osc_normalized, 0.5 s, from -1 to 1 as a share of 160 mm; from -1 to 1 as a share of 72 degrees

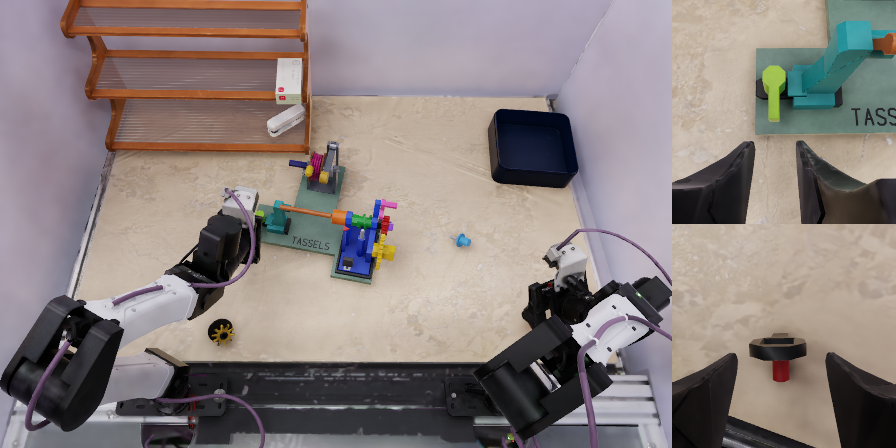R 159 -399 68, 62 25 -75, 37 -93 -1, 65. L 312 180 73, 84 -18 -50, -21 -98 1, 32. Camera -154 12 966, 48 -1 -88, 0 -100 1

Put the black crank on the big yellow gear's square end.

[0.013, 0.035, -0.032, 0.005, 0.011, 0.010, -0.43, 0.000, 0.000, 0.000, 0.000, 0.000, 0.000, 0.29]
